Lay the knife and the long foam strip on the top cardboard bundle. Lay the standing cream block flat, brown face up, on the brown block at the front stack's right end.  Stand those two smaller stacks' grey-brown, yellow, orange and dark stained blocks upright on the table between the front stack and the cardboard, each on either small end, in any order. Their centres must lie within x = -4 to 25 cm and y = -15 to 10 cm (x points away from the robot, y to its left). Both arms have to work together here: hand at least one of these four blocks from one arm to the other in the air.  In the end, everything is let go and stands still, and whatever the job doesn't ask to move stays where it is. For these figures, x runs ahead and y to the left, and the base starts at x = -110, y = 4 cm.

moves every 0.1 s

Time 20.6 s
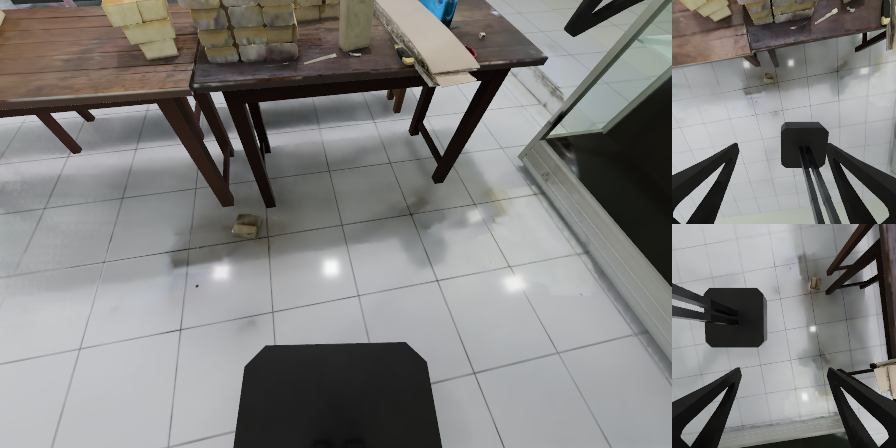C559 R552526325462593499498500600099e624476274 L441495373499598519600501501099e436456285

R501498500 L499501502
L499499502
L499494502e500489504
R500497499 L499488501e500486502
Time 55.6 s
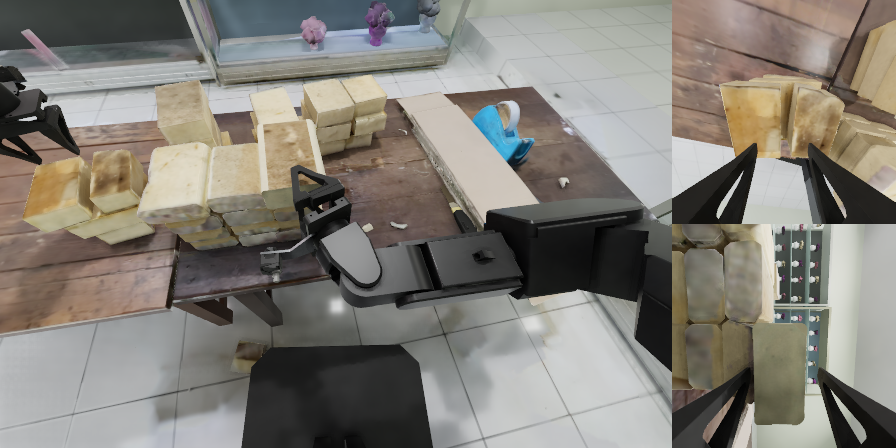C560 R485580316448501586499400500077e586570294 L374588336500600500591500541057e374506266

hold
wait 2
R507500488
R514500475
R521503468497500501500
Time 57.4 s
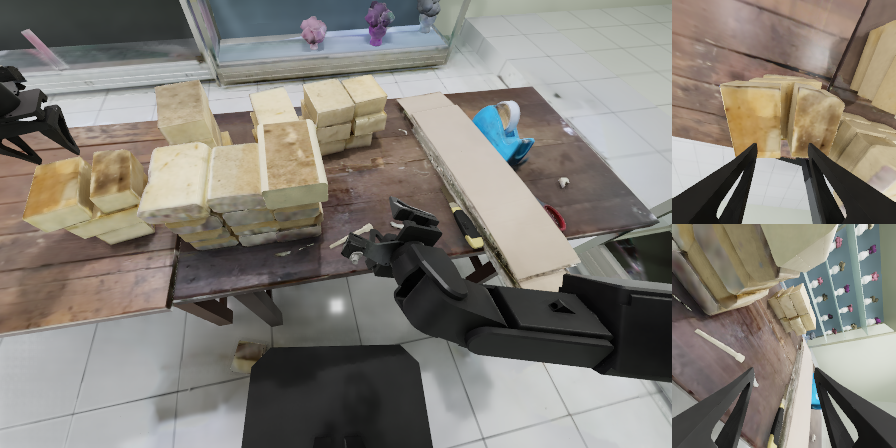C560 R522596312480535592538417540068e610577267 L374588336500600500591500541057e374506266

R532506507489511508500
R531507505488510509500
R532507506488511509500e517492483
R532506507489511508500e516492484
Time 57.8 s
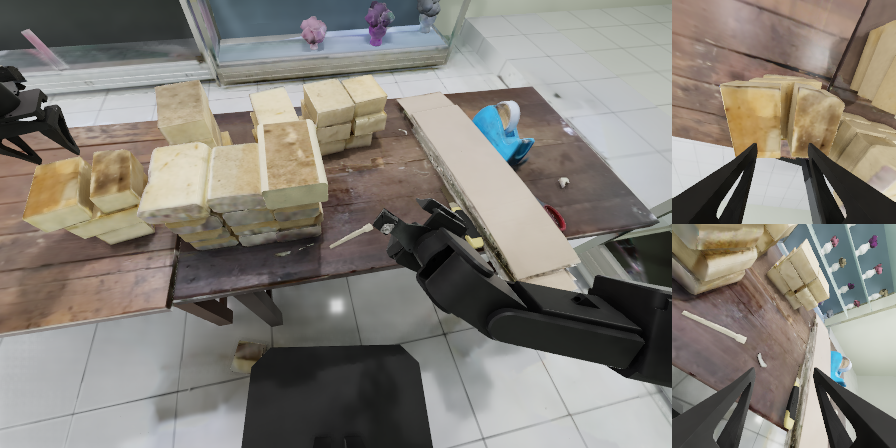C560 R535601315490551585554431548067e616574263 L374588336500600500591500541057e374506266

R530506506489511509500
R531505507489511508495
R532506507489511508495
R532507508489510508495
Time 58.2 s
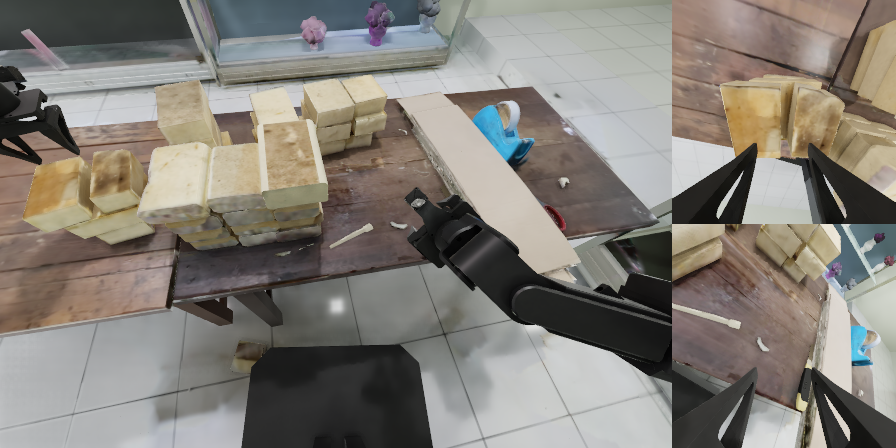C560 R546606317494565575569448550061e622570259 L374588336500600500591500541057e374506266

R533508508489511507500
R535508509489512507500
R534509510489512507500
R536509510489512506495
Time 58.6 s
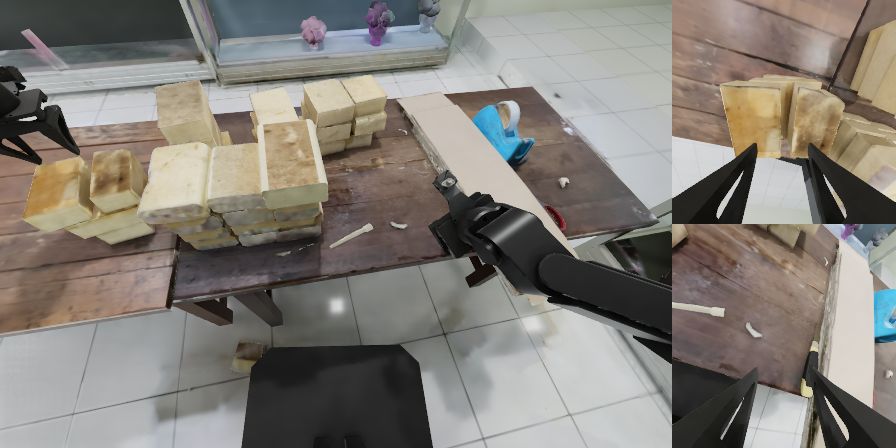C560 R557611319496578562582467547058e627564256 L374588336500600500591500541057e374506266

R536510510489512507495
R537509511489512507495
R537509510489512506500
R535508510490511505500e507493490
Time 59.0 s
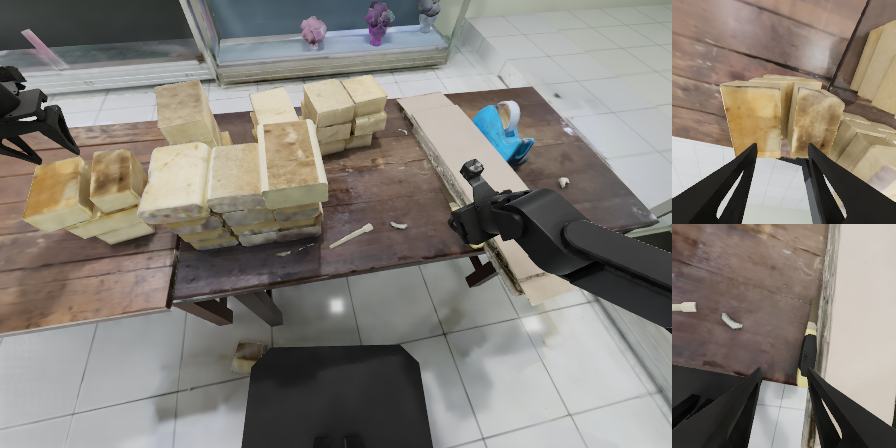C560 R568615322495587548591485538052e631560254 L374588336500600500591500541057e374506266

R530507509491509505500e505495492
R526506507493509504500
R518502505496505501500
R513502503497504501500
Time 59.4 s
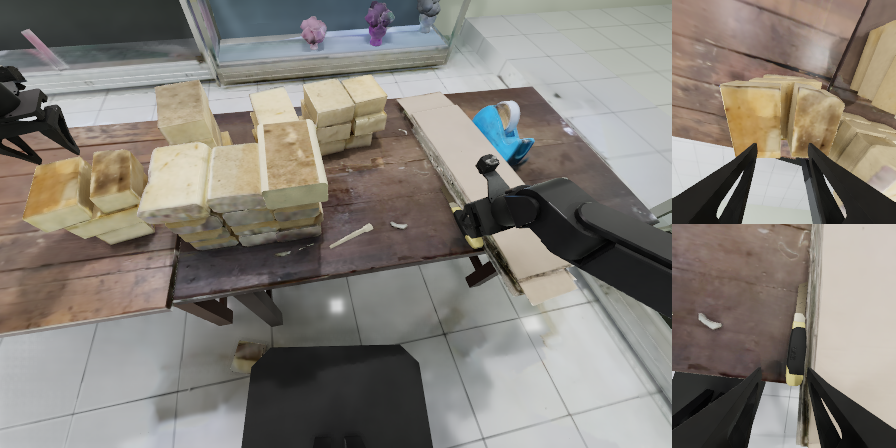C560 R576618324494591540595492531052e632559252 L374588336500600500591500541057e374506266

R512502503496504502500
R514501504496504502500
R514499505497504502500
R513498506498504501500
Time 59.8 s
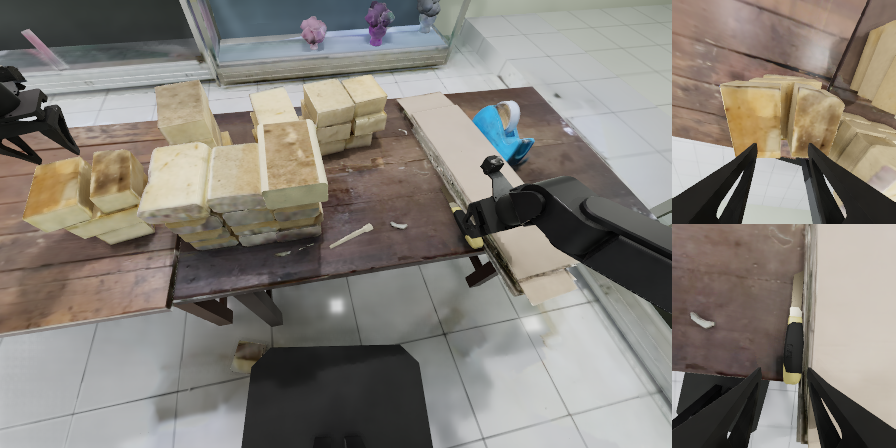C560 R578620324492593536596497528052e632558251 L374588336500600500591500541057e374506266

R512498506498504501500
R510499505498503502500
R509497505499503501500
R507496504
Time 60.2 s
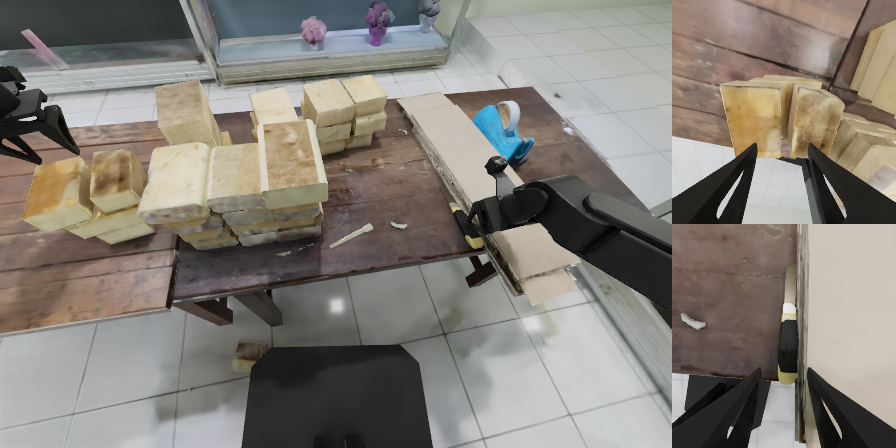C560 R581622325492594532597500525052e632558251 L374588336500600500591500541057e374506266

R505495503
R503495503
R503495503
R503495503
R503495503
R503496503
R502496503
